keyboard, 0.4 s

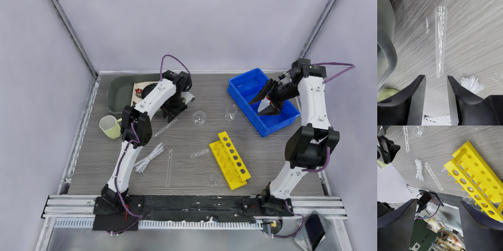R 255 713 507, -56 80 24, 65 60 -47, 54. L -120 876 566, -11 99 3, 68 10 -73, 26. Camera 951, -2 86 51, 100 2 0

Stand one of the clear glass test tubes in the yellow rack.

R> d47 f6 s24 l11 L> d2 f28 s12 k2 e2 j4 x1
